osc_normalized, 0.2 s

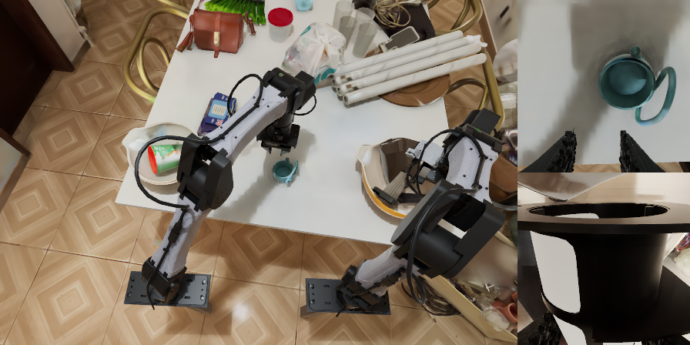R 292 -485 136, 15 -38 -91, 74 -56 36, 50. L 358 -36 129, -1 1 -100, -18 -98 0, 30. Camera -91 6 858, 46 0 -89, 4 -100 1

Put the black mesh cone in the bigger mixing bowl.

[0.000, 0.001, -0.034, 0.000, 0.000, 0.000, 0.17, 0.000, 0.000, 0.000, 0.000, 0.000, 0.000, 0.35]
